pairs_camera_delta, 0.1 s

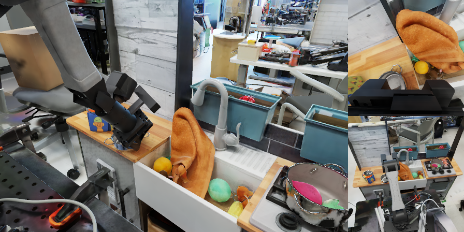R -125 90 713, 39 43 81, 57 58 -58, 30. Camera 599, 0 -88 -47

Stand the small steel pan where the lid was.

position x=+0 y=+0 z=+0 grip=-30
